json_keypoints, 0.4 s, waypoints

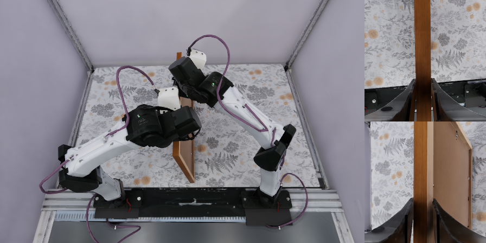R 341 50 326, 76 25 -60, -1 -92 -39, 25. L 167 51 330, 69 -13 -72, -1 -99 17, 20. Camera -158 19 959, 49 2 -87, 1 -100 -2
{"right": {"points": [249.7, 19.4, 397.9, 340.8, 70.2, 334.3, 340.4, 29.1, 316.7]}, "left": {"points": [84.1, 66.2, 416.3, 166.4, 31.6, 333.7, 166.6, 70.7, 327.1]}}

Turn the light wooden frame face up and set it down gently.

{"right": {"points": [248.9, 18.5, 400.7, 340.4, 67.3, 337.2, 340.2, 31.6, 321.5]}, "left": {"points": [83.8, 66.4, 416.1, 166.0, 14.7, 336.9, 166.9, 85.7, 324.3]}}
